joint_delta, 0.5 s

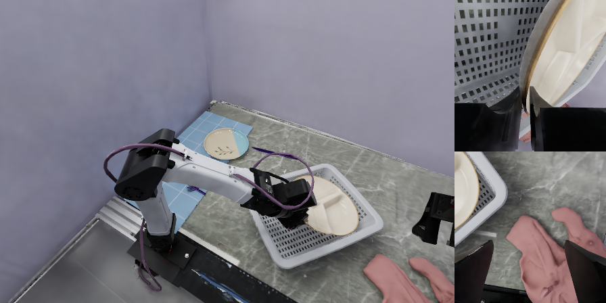R joints -9 64 70 -57 -12 -15, 267 -319 233, 65 11 -76, 18 -98 1, 86. L joints -61 93 62 -25 -19 -114, 230 -51 108, 54 -30 -79, 68 -40 62, 8. Camera -120 6 703, 60 33 -73, 48 -88 -1

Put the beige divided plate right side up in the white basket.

R500500500500499500501 L503529468539506505492
